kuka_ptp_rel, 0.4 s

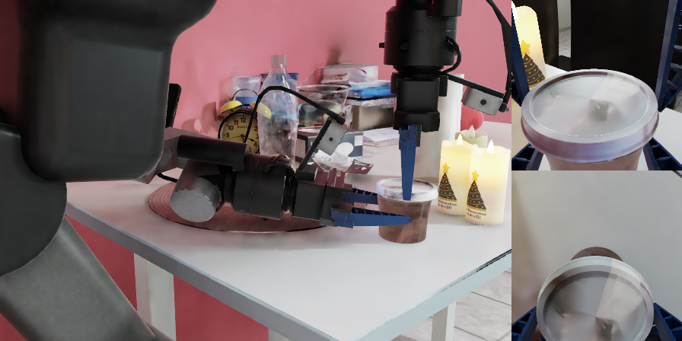R joints -90 -65 95 -108 92 -65 -150, 346 -181 78, 0 0 -100, -83 -56 0, 81. L joints -7 6 -47 -82 -26 -8 62, 339 -175 37, 61 -79 -10, -79 -61 0, 68. Camera -286 -585 270, 65 73 -24, 75 -67 0

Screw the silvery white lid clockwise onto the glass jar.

R: PTP_REL {A1 0.79, A2 0.03, A3 0.02, A4 0.04, A5 0.36, A6 0.14, A7 29.39}
R: GRIP(68.4)
L: GRIP(52.0)
